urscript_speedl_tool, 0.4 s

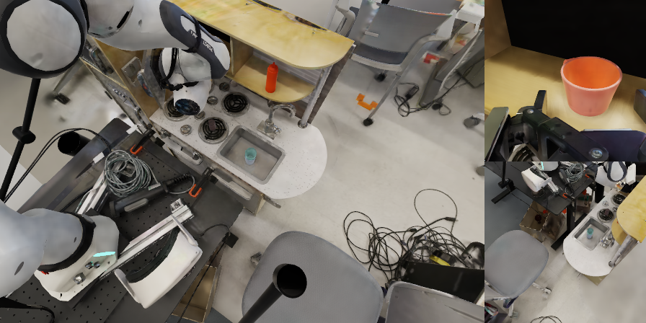R -116 624 699, 10 28 96, 99 1 -11, 88. Camera 888, 0 92 38, 100 0 0

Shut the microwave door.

speedl(in_tool([0.000, 0.000, -0.043, 0.01, 0.00, -0.01]), a=5)
rq_move(0)
